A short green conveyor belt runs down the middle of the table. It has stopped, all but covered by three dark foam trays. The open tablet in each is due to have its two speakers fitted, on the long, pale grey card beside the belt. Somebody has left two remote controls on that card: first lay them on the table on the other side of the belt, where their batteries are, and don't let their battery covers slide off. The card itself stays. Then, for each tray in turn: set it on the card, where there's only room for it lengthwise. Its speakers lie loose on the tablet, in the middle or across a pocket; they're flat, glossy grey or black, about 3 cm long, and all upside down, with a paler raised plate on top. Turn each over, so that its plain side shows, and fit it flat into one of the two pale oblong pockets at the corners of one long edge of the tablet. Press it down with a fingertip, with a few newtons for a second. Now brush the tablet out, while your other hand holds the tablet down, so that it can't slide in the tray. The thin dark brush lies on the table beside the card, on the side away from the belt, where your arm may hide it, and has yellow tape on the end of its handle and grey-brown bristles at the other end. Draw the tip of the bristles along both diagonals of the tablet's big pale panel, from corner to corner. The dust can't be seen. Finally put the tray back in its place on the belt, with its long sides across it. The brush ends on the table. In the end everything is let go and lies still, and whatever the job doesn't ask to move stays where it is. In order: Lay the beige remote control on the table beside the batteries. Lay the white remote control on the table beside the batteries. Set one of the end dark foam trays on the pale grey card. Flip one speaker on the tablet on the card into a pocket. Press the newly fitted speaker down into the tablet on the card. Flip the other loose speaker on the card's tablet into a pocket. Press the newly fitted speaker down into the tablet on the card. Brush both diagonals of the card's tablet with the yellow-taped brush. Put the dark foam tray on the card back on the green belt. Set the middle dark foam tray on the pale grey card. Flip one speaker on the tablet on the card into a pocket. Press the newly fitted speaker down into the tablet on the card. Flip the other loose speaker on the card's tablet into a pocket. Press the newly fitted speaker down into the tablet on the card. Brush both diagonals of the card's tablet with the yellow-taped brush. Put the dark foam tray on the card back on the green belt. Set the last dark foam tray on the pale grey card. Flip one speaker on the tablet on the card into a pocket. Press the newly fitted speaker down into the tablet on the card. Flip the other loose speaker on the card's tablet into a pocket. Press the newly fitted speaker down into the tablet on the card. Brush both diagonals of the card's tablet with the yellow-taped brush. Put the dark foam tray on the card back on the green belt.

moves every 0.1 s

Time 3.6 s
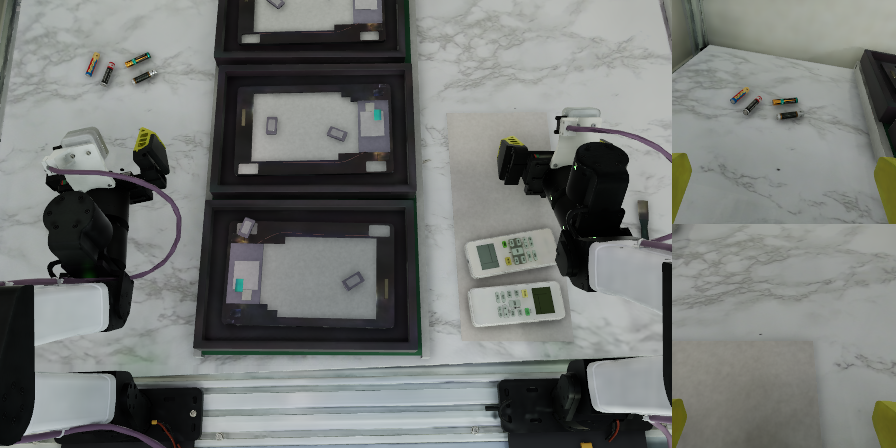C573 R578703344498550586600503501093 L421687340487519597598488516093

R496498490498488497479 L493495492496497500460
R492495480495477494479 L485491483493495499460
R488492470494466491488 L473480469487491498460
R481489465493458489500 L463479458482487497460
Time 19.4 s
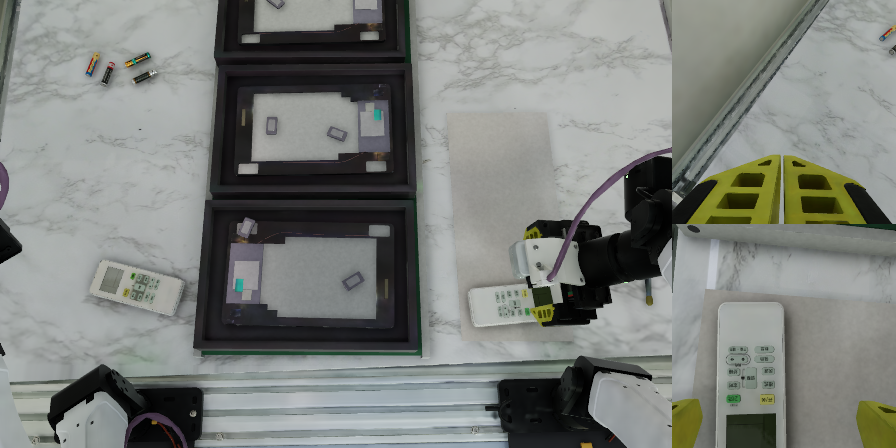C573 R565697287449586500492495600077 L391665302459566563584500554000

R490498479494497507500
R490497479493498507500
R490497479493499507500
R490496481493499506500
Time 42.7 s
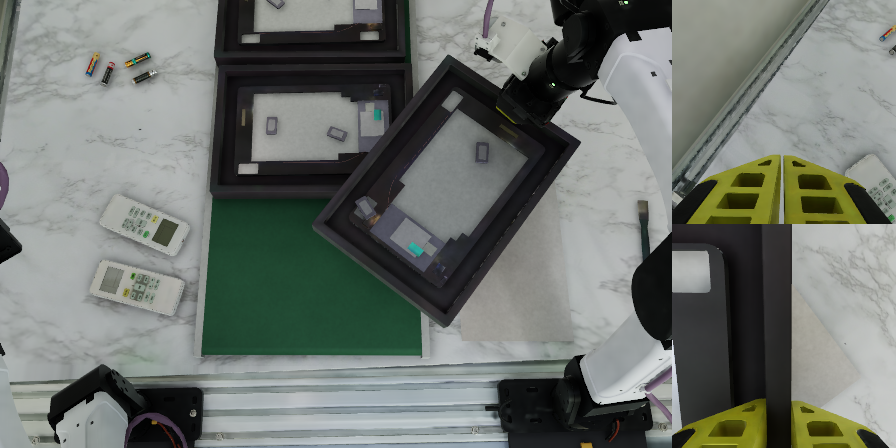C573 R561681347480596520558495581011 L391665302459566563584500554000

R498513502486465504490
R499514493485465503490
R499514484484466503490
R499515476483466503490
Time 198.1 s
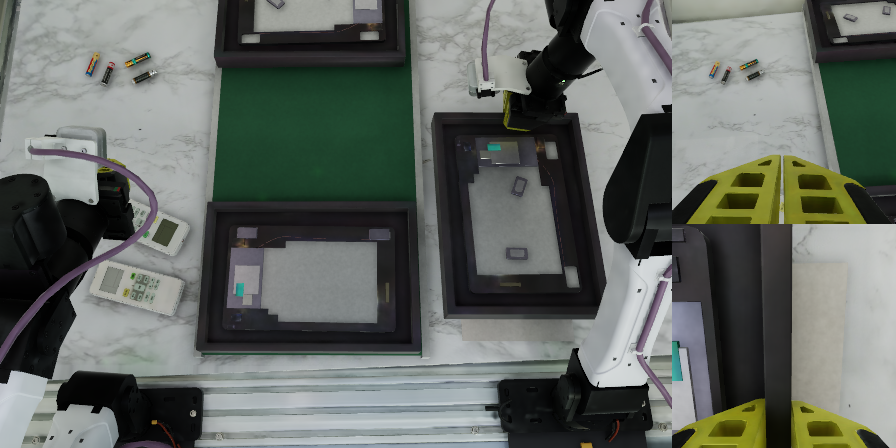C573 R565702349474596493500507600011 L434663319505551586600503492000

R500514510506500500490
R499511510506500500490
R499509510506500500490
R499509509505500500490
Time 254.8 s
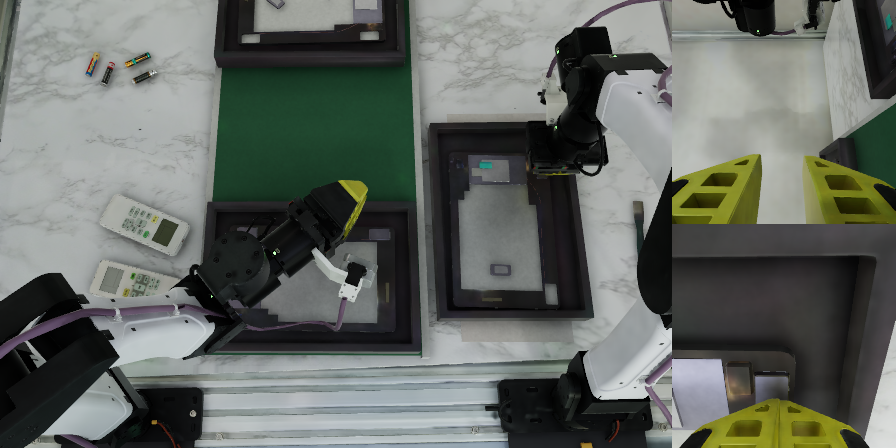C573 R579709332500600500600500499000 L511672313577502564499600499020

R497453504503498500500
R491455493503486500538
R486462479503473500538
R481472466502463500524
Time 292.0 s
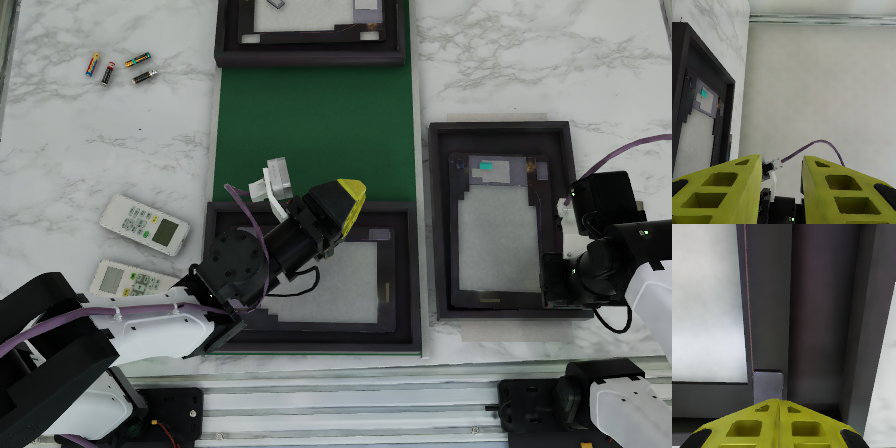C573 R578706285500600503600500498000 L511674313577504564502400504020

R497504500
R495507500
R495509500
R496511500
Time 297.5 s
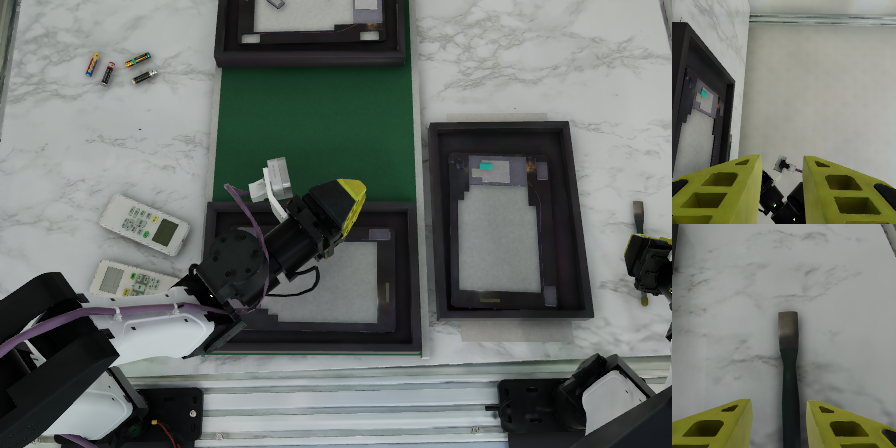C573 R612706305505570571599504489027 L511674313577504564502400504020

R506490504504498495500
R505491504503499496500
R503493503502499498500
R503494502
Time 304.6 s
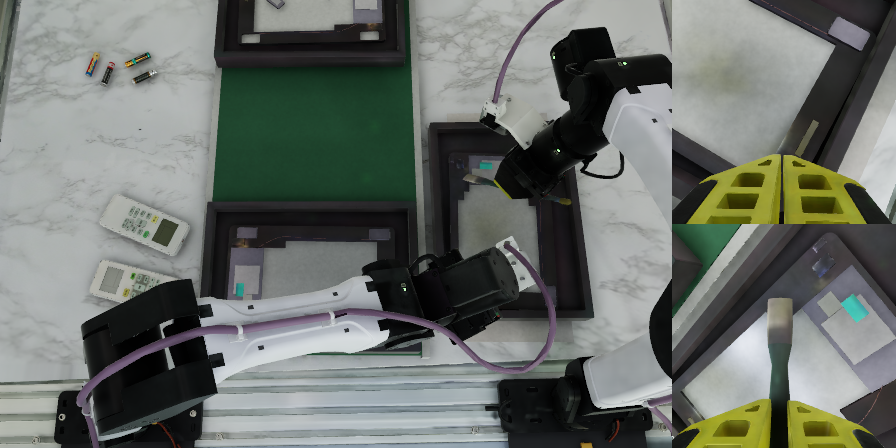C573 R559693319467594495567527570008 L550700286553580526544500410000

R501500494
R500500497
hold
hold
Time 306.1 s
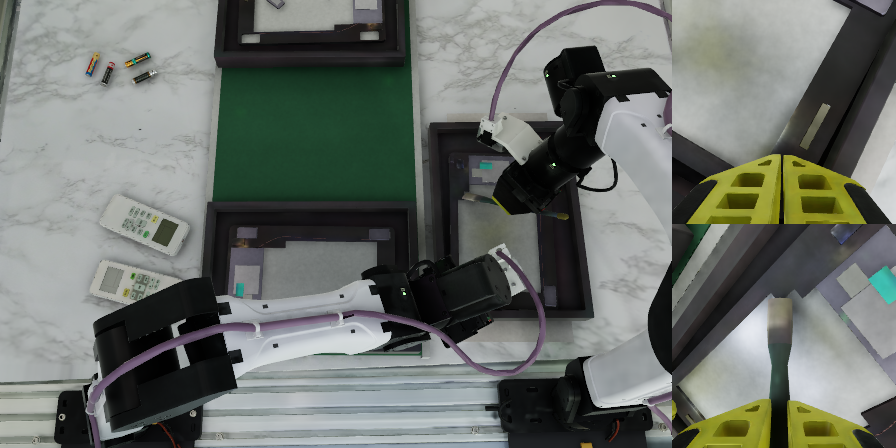C573 R559699315467594490566531568008 L549707286551582525544501410000

R499509511505500501492 L507503501501500496500
R499506510505500501492 L506502501501500496500
R498503510505500501492 L505501500
R498503510505500501492 L505501500
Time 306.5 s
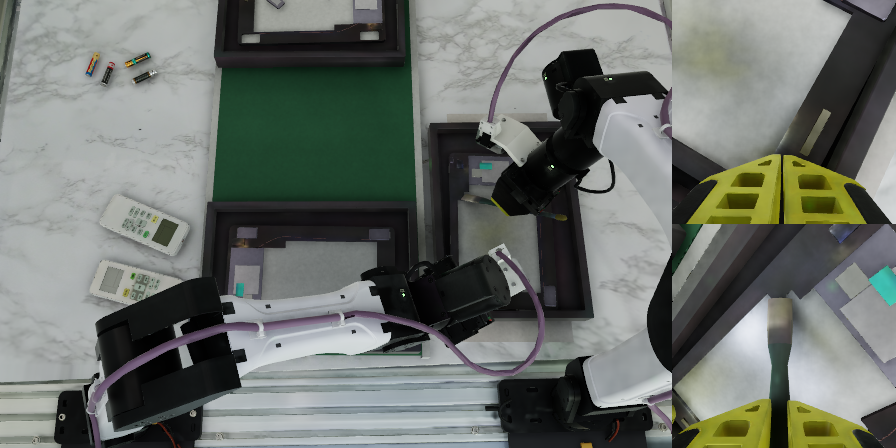C573 R559700315467594490566531568008 L549707286552581526544501410000

R499502510505501501492 L504501500
R499502510504501501492 L504501499
R499502510504501501492 L504500499
R499502509504500500492 L503500499
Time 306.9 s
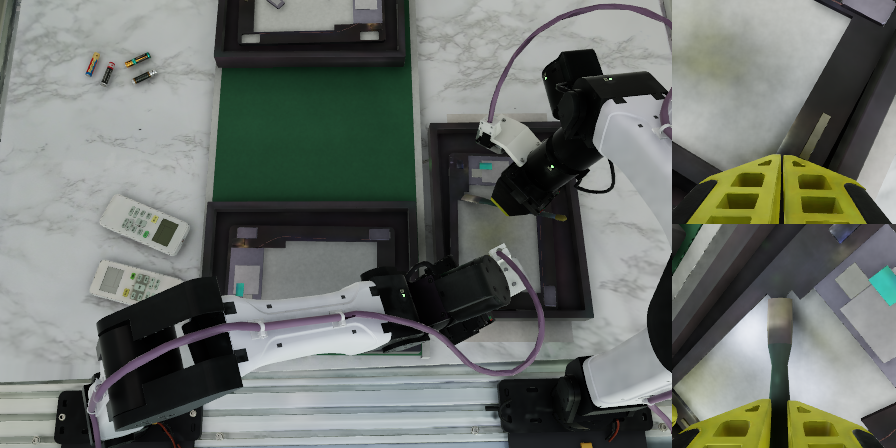C573 R559700315467594490566531568008 L550708286553581527544501410000

R499502509504500500492 L502500499
R499502509504500500492
R499502509504500500492
R499502509504501500492
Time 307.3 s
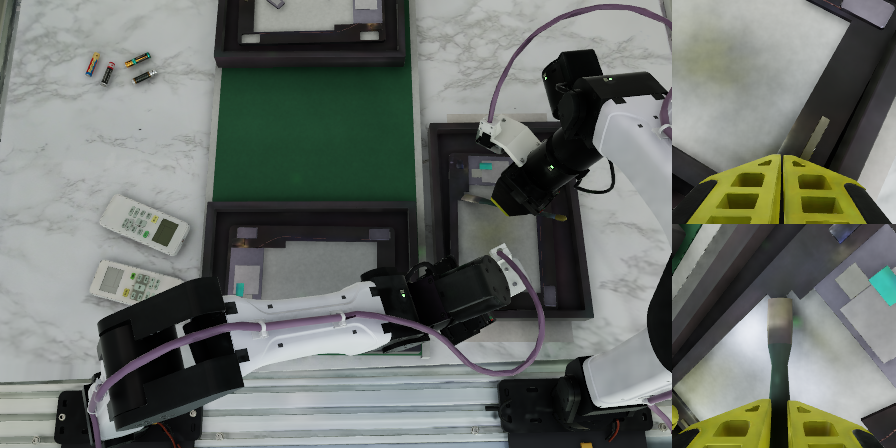C573 R559700315467594490566531568008 L550708286554580527544501410000

R499502509504501500492
R499502509504500500492 L500502499
R499501509504501500492 L500504499
R499501509504501500492 L500504499
R499501509504500500492 L500505499
R499501509504500500492 L499506498
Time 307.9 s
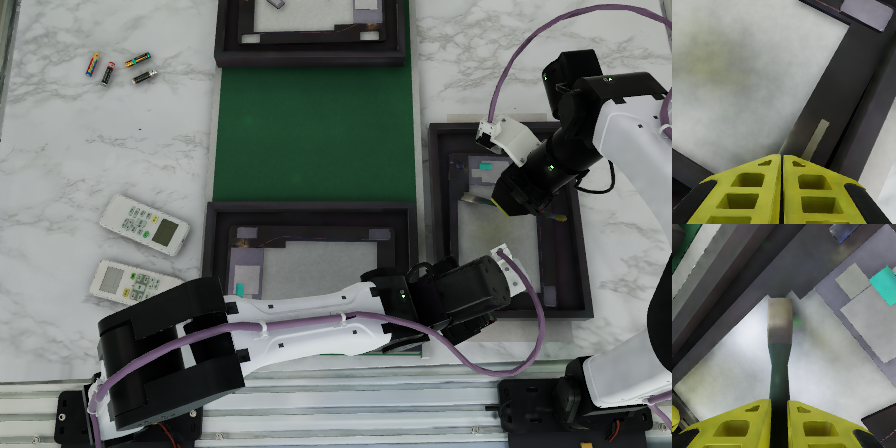C573 R559700315467594490566531568008 L551708286554580527544500410000

R499501509504500500492 L499507498
R499501509504500500492 L499508498
R499501509504501500492 L498508498
R499501509504500500492 L498509498
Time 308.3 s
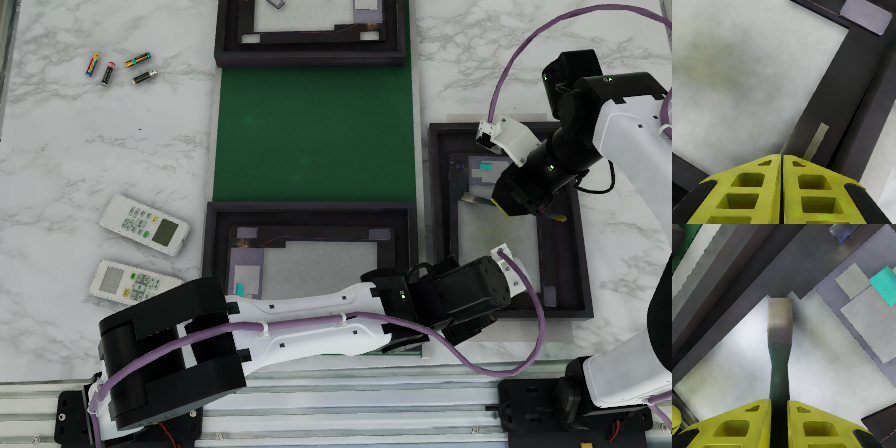C573 R559700315467594490566531568008 L551708286555579527544500410000

R499501509504500500492 L497509498
R499501509504501500492 L497510498
R499501509504500500492 L497511498499500503500
R499501509504501500492 L497512498499500503500
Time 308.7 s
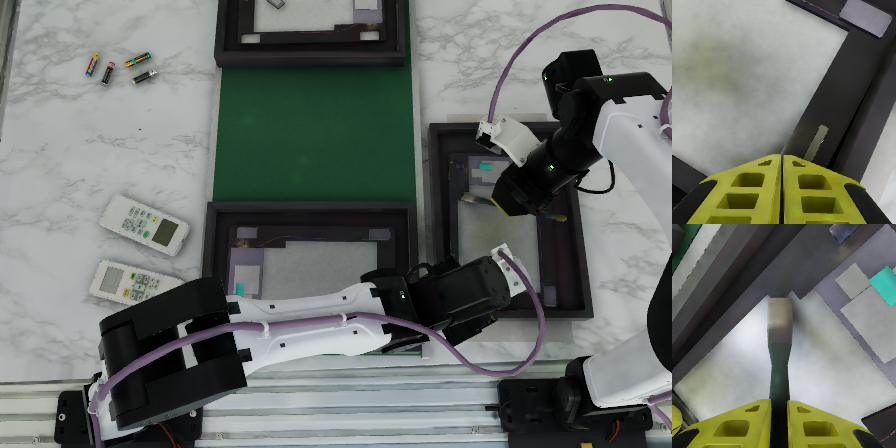C573 R559700315467594490566531568008 L552708287555579528544500410000

R499501509504500500492 L496512498499500503500
R499501509504500500492 L496513497499500503500
R499501509504500500492 L496513497498500503500
R499501509504501500492 L495514497498500504500
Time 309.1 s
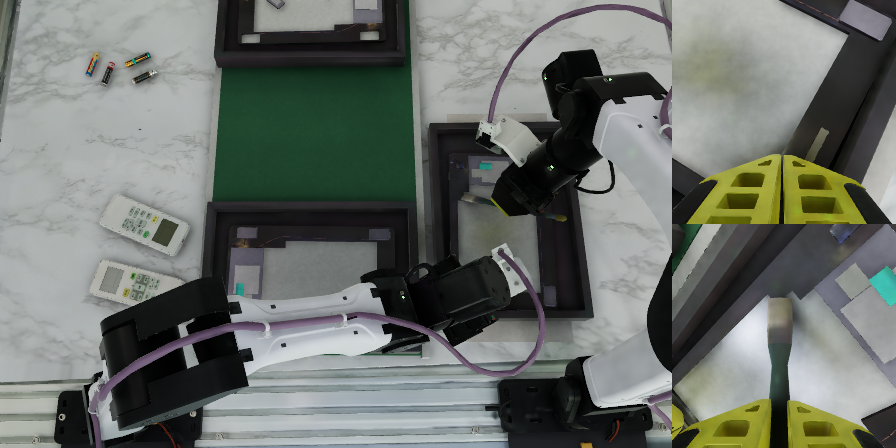C573 R559700315467594490566531568008 L552708287556578528544500410000

R499501509504501500492 L495514497498500504500
R499501509504500500492 L495515497498500504500
R504502501504500500492 L495515497498500504500
R509502493504500500492 L495516497498500504500
R513501485503500500492 L494516497498500504500
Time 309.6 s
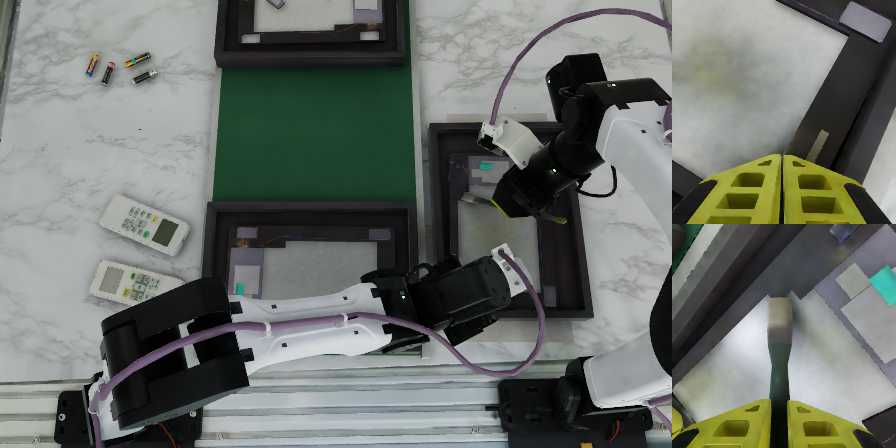C573 R559701315465593493566530569008 L552708287556578528544500410000

R516499478 L494516497498500504500
R519498470 L493517496498500505500
R521496464498500496492 L493517496498500505500
R522495462498499496492 L493517496498500505500
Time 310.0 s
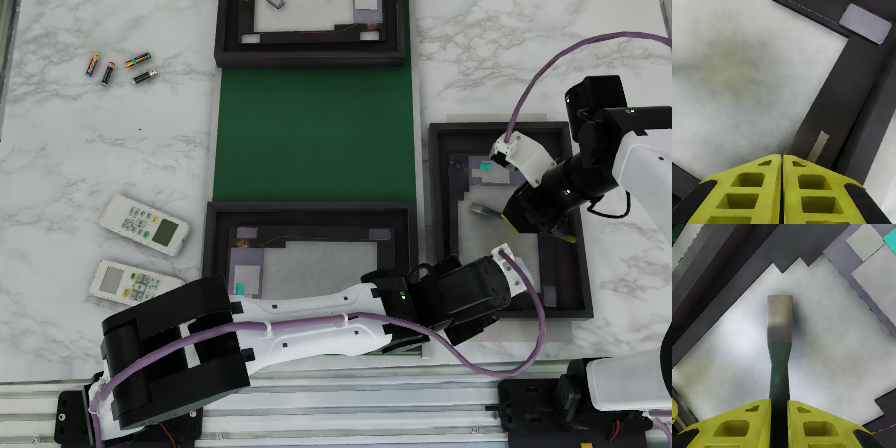C573 R563702309463593496566529569008 L552708287556578528544500410000

R522494462497499495492 L493518496498501505500
R521494461497499496492 L493518496498501505500
R519495461497498496492 L493518496498501505500
R519497460497498497492 L492519496498500505500
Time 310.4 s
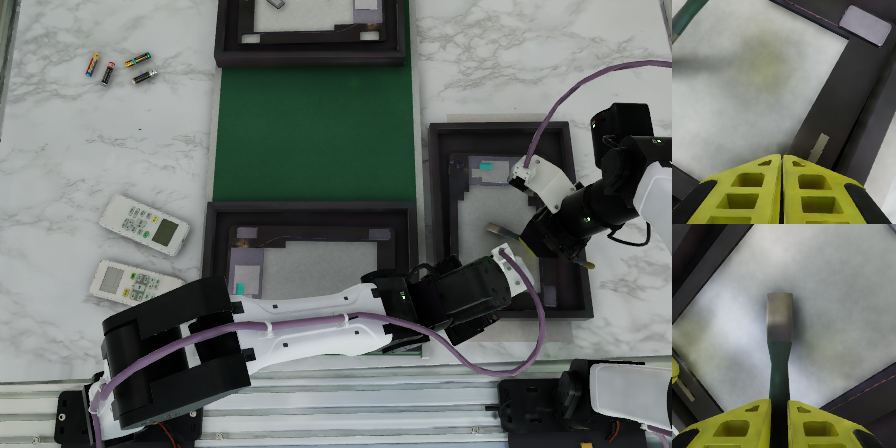C573 R568702301464593497567528569008 L553708287557577528544500410000

R518496460497498497492 L492519496498500505500
R518497459496498497492 L492519496498500505500
R517497458495498497492 L491519496498500506500
R517496457495497497492 L491519496498501506500
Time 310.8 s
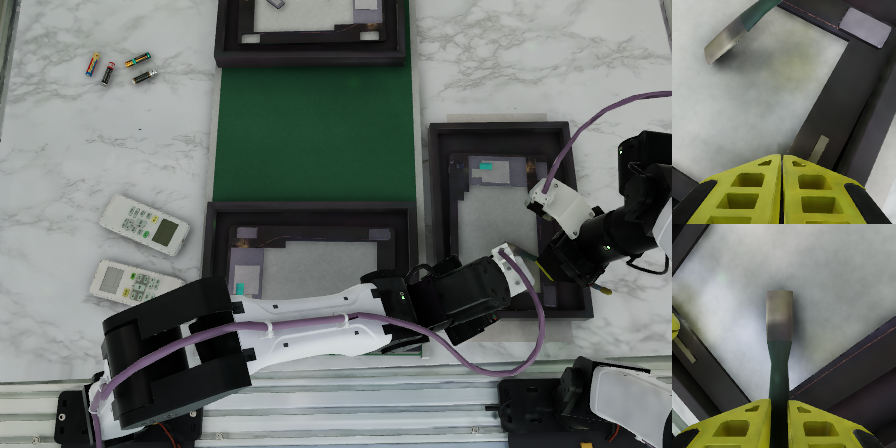C573 R573703294464593499567527569008 L553708287557577529544500410000

R516497457495497497492 L491520496497501506500
R516498456495497497492 L491520495497501506500
R514499456494496498492 L491520496498500506500
R510500463494496498492 L491520496498500506500
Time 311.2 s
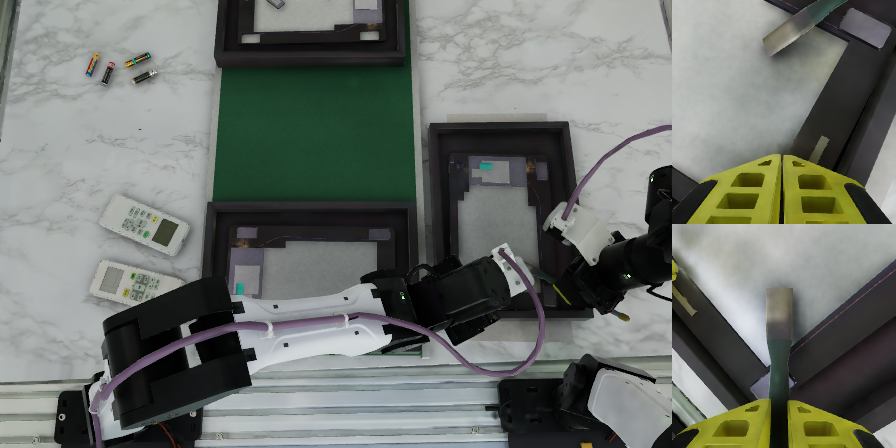C573 R578703286465594501568525569008 L553708287557577529544500410000

R508499464493496498492 L491521496498500506500
R507498465493496498492 L491520495497501506500
R507498464492497498492 L491521495497501506500
R505498465492497498492 L491521495497501506500
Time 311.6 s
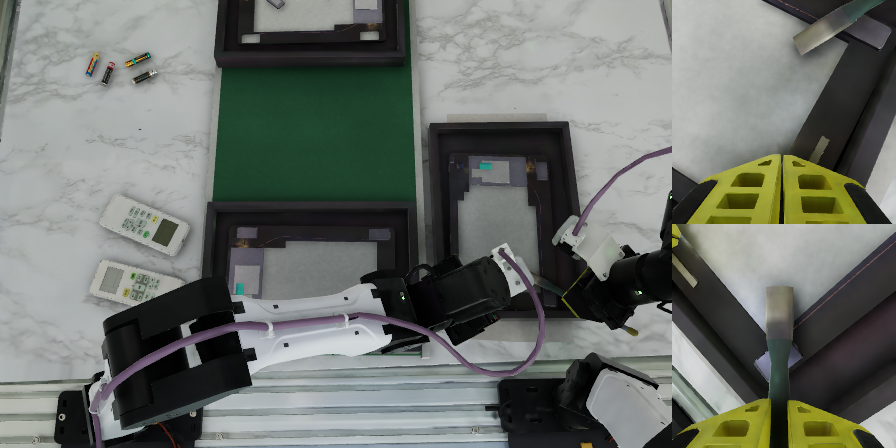C573 R580704282464593502568524569008 L553708287557577529545500410000

R504499468492496498492 L491521495498500506500
R504499468492497498492 L491521496498500506500
R503498468491497498492 L490521496497500507500
R503498467490497498492 L490521495497501507500
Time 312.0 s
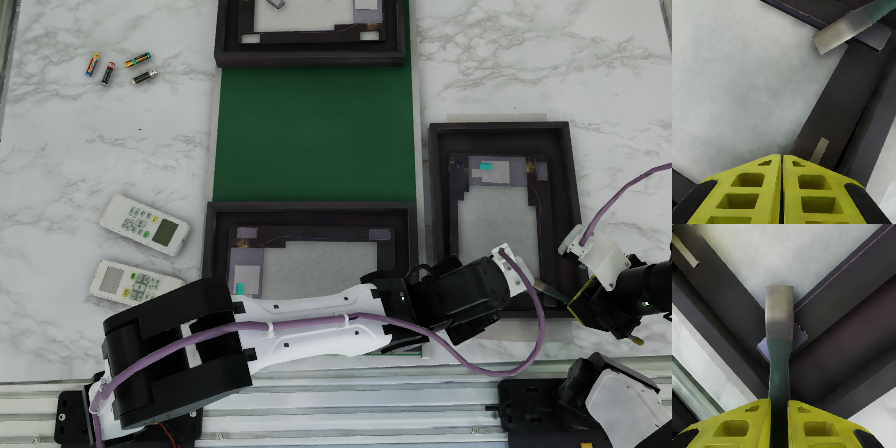C573 R582704280464593503567524570008 L553708287558576529545500410000

R503497468490497498492 L490522495497501507500
R501497471490497498492 L490522495497501507500
R500498473491497498492 L490522495497501507500
R499498475491497498492 L490522495497500507500
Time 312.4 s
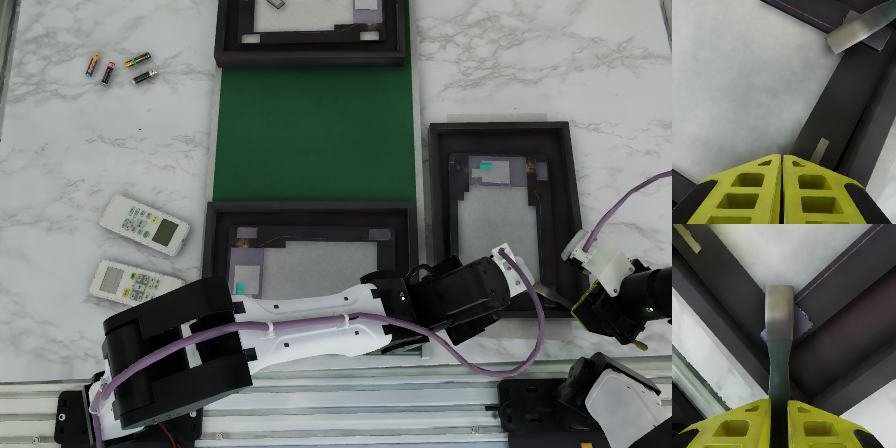C573 R583704278464593503567523571008 L553708287558576529545500410000

R499499475490498498492 L490522495497500507500
R500500500500500500492 L490522495497501507500
L490522495497501507500
L490522495497501507500
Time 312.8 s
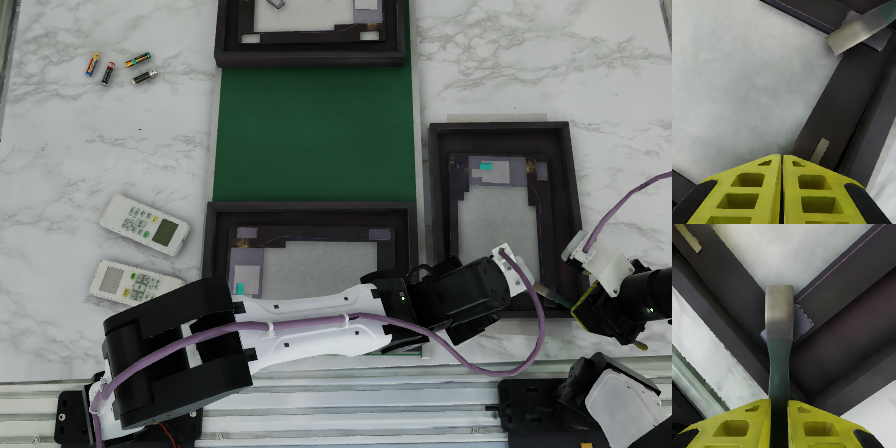C573 R583704278464593503566524571008 L553708287558576529545500410000

R501500498 L490522495497501507500
R501500498 L490522495497501507500
R501500498 L490522495497500507500
R501500498 L490522495497500507500
R501500498 L490522495497501507500
R501500498 L490522495497501507500
R501500498 L490522495497501507500
R501500498 L490522495497501507500
R501500498 L490522495497501507500
L490523495497501507500
L490523495497500507500
L490523495497500507500
L489523495497501507500
R499487501499501500492 L490514495497501507500
R499474502499503500492 L490505495497501507500
R495467514496515500492 L490490500497500507500
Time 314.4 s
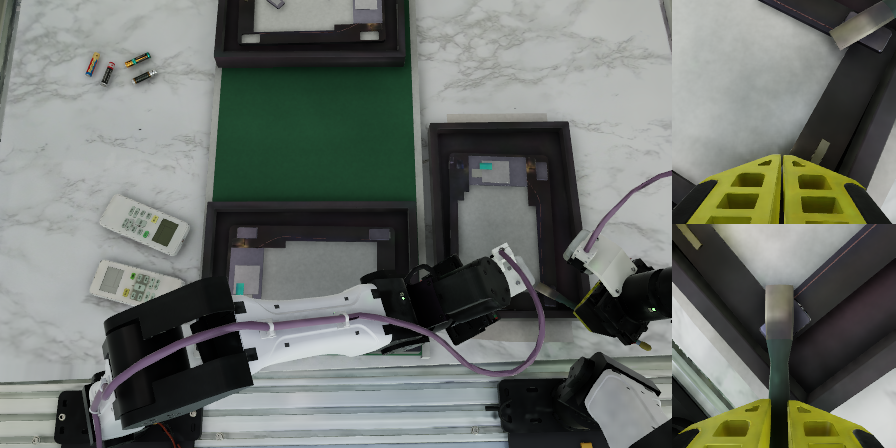C573 R584702279467594503568522570008 L553708287558576529545501411000

R488465526494526501492 L491475504497500507500
R481473533491536504492 L492475530497499507500
R479481536489543505492 L495476556498497505500
R480486540489548506492 L498480578499496502500
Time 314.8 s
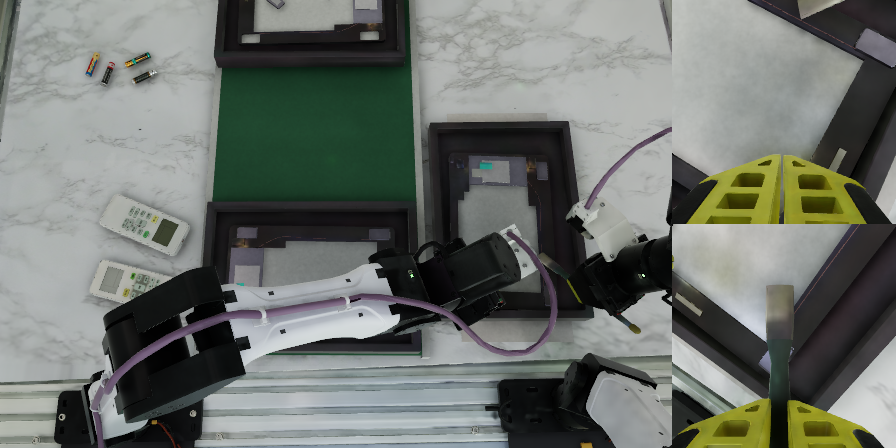C573 R580696286469595504584525548008 L553703295554579528546501411000

R481487547491550505492 L495491588499495503500
R483486552493551504492 L493499582498497505500
R483485554494551503492 L495497576497499505500
R485489554494549502492 L497497566498500503500
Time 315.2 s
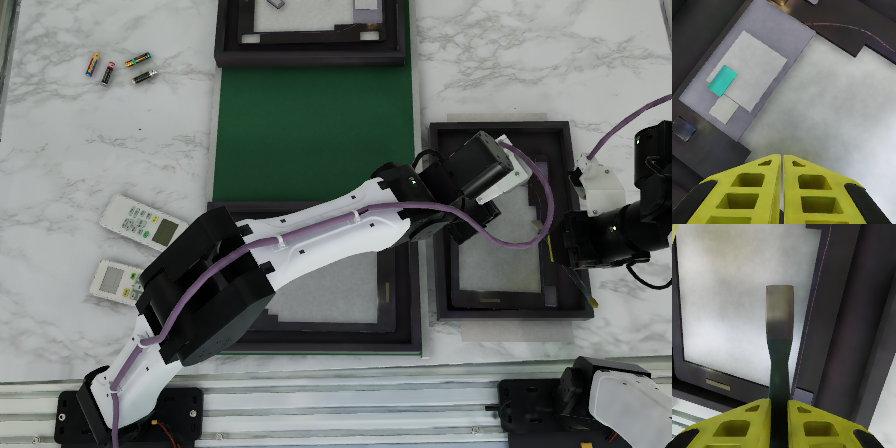C573 R574694297471596507596528505008 L553704323549581532553502415000

R485493552495548502492 L496499559498500503500
R490501541497537502492 L493507536498501503500
R493506531500526502492 L494513518497502502500
R496503524502515502492 L494508505497502502500
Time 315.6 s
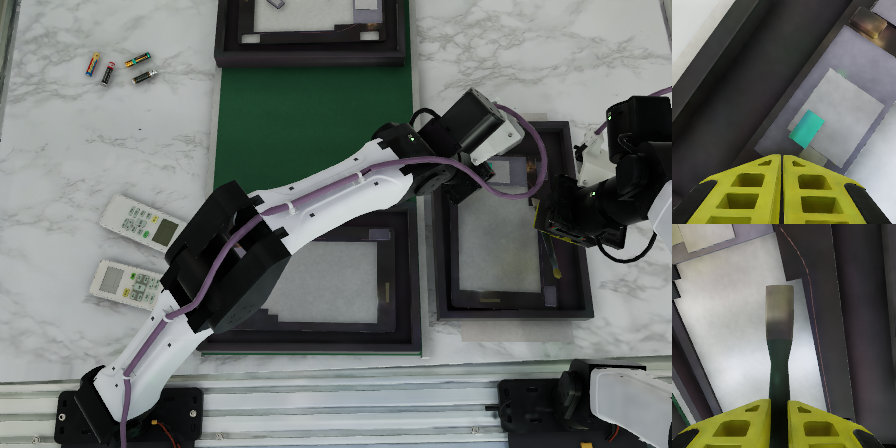C573 R571695305474596510592528472008 L552708335547582533554503416000

R496501518503508502492 L496501503
R495500513502504502492 L497500502
R495499511502503502492 L497501502
R495499510 L497500502
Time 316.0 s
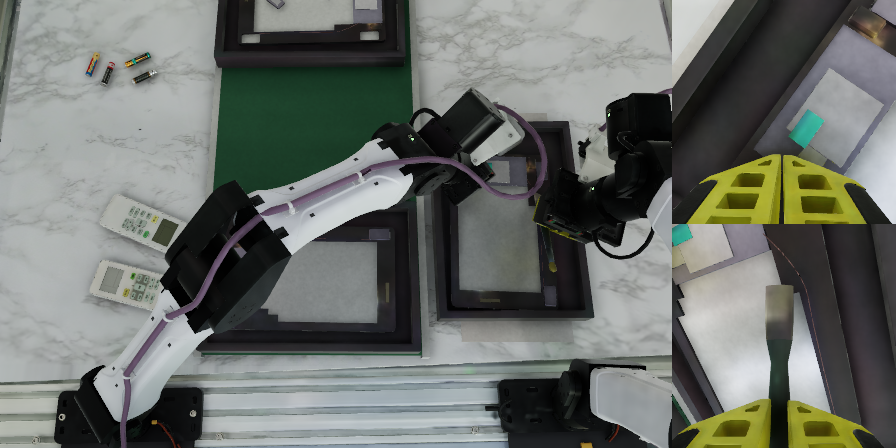C573 R571695307474596512590528468008 L552708335547582532553503415000

R495500510 L497500502
R496499509 L497500502
R497498507 L497500502
R498497505 L497500502
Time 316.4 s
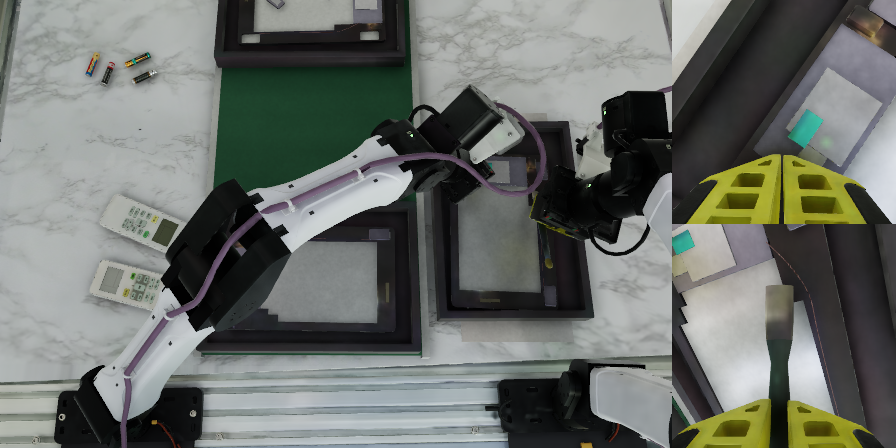C573 R571696308474596512590528467008 L552708335548582530552501415000

R498497504 L497500502
R499497503 L497500502
R499497502 L497500501
R499497502 L497500501
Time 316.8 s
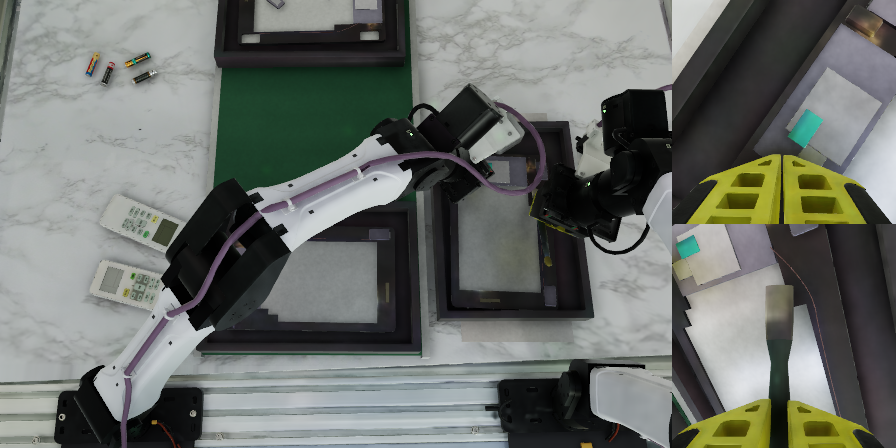C573 R571696309474596513590529467008 L552708335548583530552501414000

R499498501 L497500501
L498500501
L498500501
L498500501
L498500501
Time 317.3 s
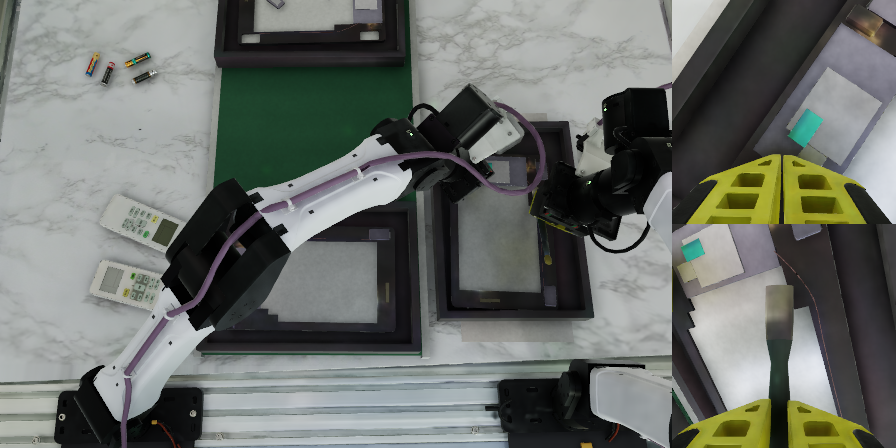C573 R571695310474596514590529467008 L552708335548583530552501415000

L498500501
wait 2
R500508499 L499505501
R500514499 L499509502
R500516499 L499510502
R500519497 L499513503
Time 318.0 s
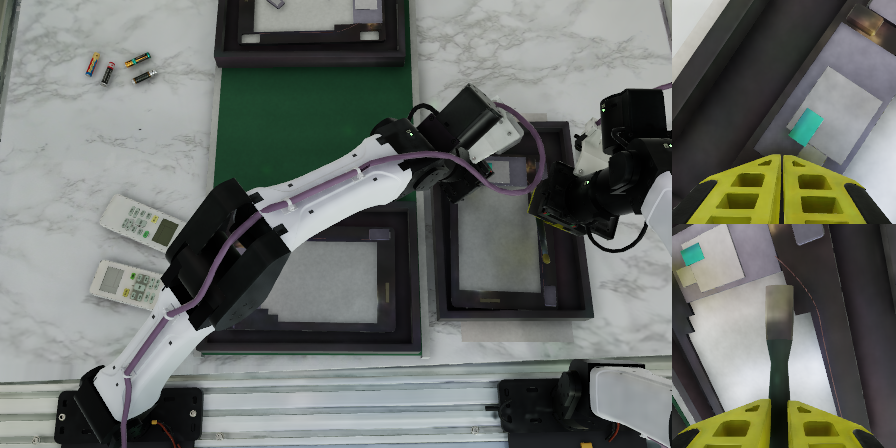C573 R570697310474595514590530467008 L552708335548583530552501415000

R500518496 L499516503
R500518496 L499518503
R500516496 L499519504
R500513496 L499522504
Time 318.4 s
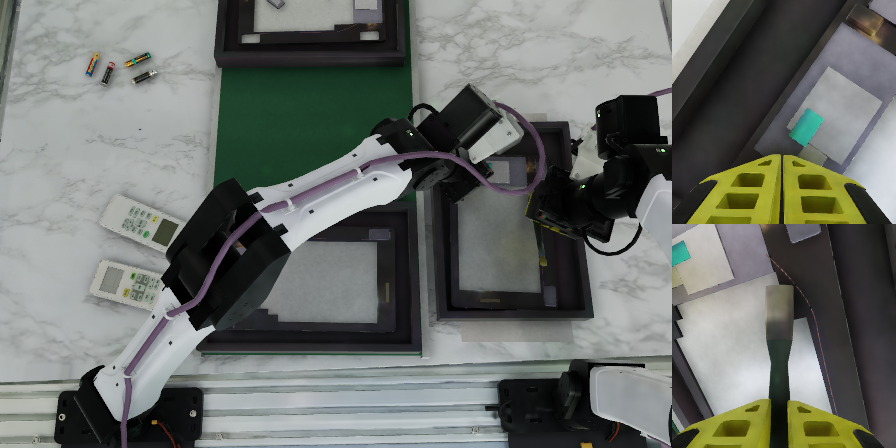C573 R571700310474595514590530467008 L552708335548583530552500415000

R500510496 L499525504
R500509495 L499527504
R500509494 L499527505
R500507495 L498526505
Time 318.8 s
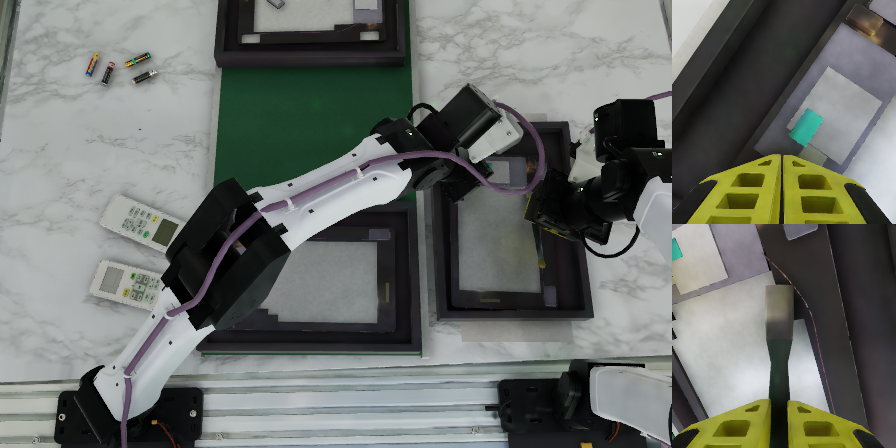C573 R571701310474595514590530467008 L552708335548583529552500414000

R500504497 L498526504
R500504497 L498526505
R500504497 L498526505
R500504497 L498526504
R500503497 L498526504
R500503497 L498526504
R500503497 L498526504
R500503497 L498526504
R500503497 L498526505
R500503497 L498526505
R500503497 L498525505
R500503497 L498526504
R500503497 L498526505
R500503497 L498526505
R500503497 L498525505
R500503497 L498525504
R500503497 L498525505
R500503497 L498525505
R500503497 L498525504
R500503497 L498525504
R501503497 L498525504
R500503497 L498525504
R500503497 L498525505
R501503497 L498525505
R501503497 L498525504
R500503497 L498525504
R495504490 L498525504
R490504483 L498525504
R485503476 L498525505
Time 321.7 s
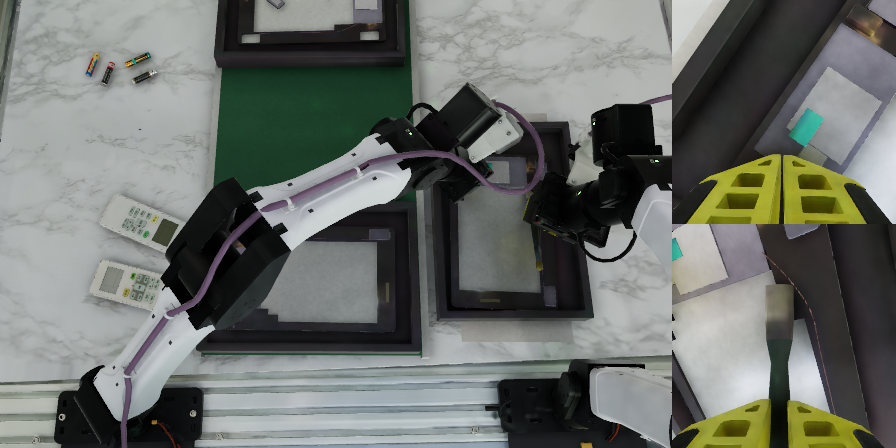C573 R570702309475595517590530468008 L552708335548583529552500414000

R481501471 L499524504
R480499467496500501492 L498525504
R483498467496501501492 L498524504
R484499467496502500492 L498523505
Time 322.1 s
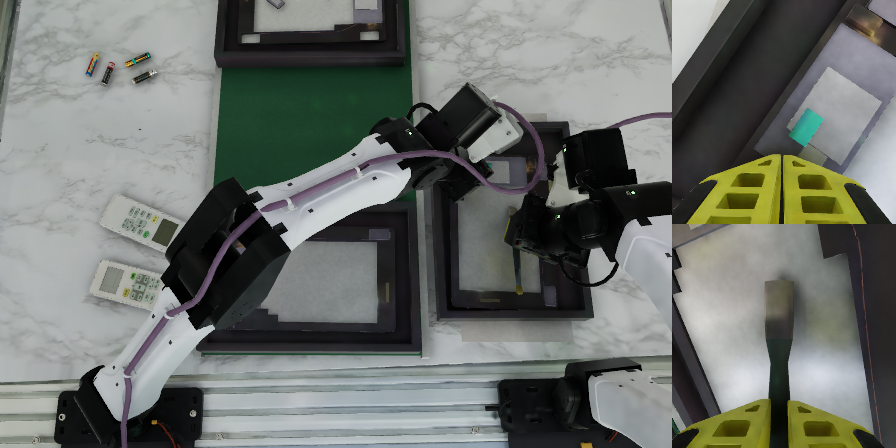C573 R563703302473595516591531471008 L552708335548583529552500414000

R486499468497503500492 L499522504
R487499468497504499492 L499522504
R489499469497505499492 L499521505
R490499470497505498492 L498521505
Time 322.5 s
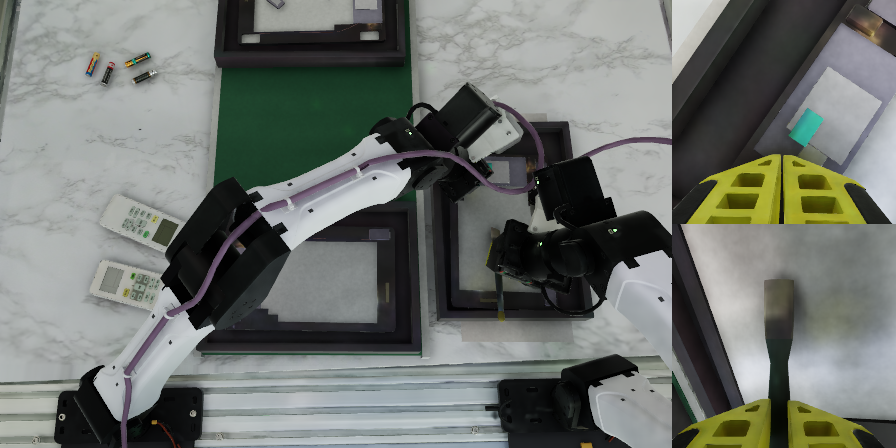C573 R556703294471594515591532473008 L552708335548583529552500414000

R491500472497505498492 L499520505
R492501472497505497492 L499519505
R494502473498506496492 L499518505
R494503473498506496492 L499518505
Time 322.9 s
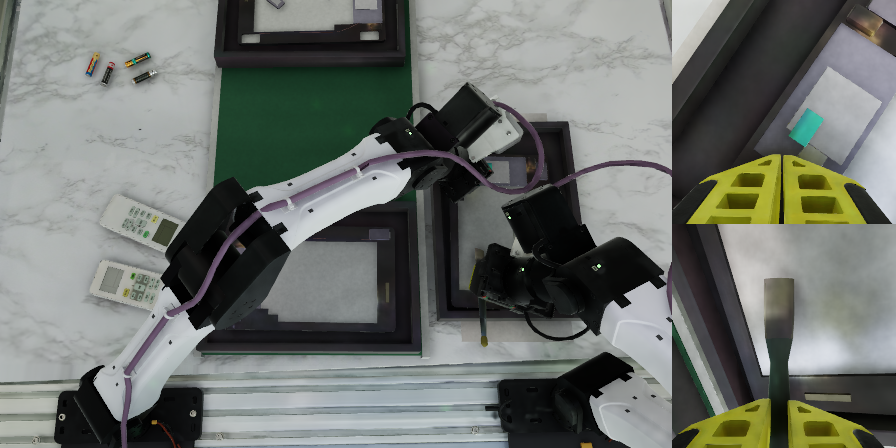C573 R549703286469594514591533474008 L552708335549583529552500414000

R495505473498507496492 L499518505
R495505474498507496492 L499517504
R495505475498507497492 L499517505
R499504481498507497492 L499517505
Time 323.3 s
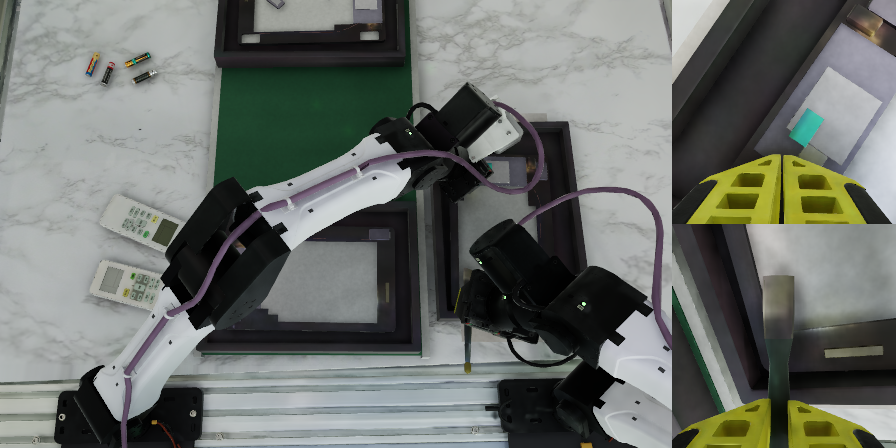C573 R545704278471595514591532474008 L552708335549583529552500414000

R501503484498508498492 L499517504
R501502486498507498492 L499517505
R501502485498505498492 L499517505
R501501486498505498492 L499517504
